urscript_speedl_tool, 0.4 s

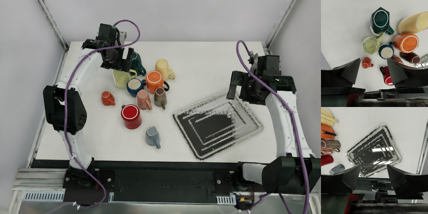R 297 742 458, -8 84 54, 98 17 -12, 91. L -202 779 644, 12 84 53, 97 1 -23, 91. Camera 940, -2 87 49, 100 2 0

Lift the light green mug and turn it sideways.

speedl(in_tool([0.000, 0.000, 0.000, 0.00, 0.00, 0.00]), a=5) # right
rq_move(1) # right
speedl(in_tool([0.001, -0.010, 0.026, 0.01, -0.03, -0.01]), a=5) # left
rq_move(0) # left
